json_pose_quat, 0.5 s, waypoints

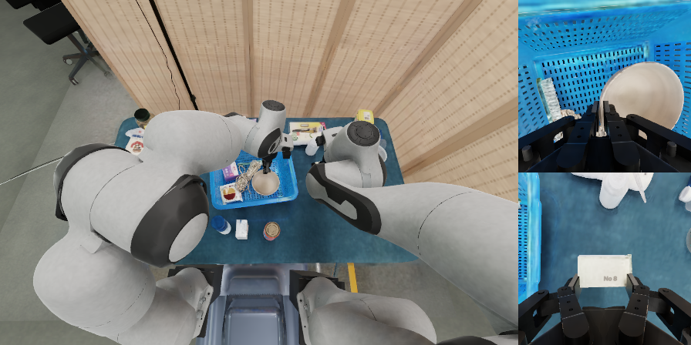R 456 -239 176, 17 -6 -98, 27 -96 11, 53. L 476 -13 81, -22 3 -97, -97 -7 22, 6. Camera 134 -1 871, 38 2 -92, 6 -100 1
{"right": {"position": [0.456, -0.239, 0.176], "rotation": [0.043, 0.986, 0.139, 0.082], "gripper": 0.053}, "left": {"position": [0.476, -0.013, 0.081], "rotation": [0.066, 0.727, -0.678, -0.091], "gripper": 0.006}}

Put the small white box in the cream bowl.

{"right": {"position": [0.456, -0.239, 0.175], "rotation": [0.043, 0.986, 0.139, 0.081], "gripper": 0.013}, "left": {"position": [0.482, -0.016, 0.062], "rotation": [0.061, 0.730, -0.676, -0.081], "gripper": 0.022}}
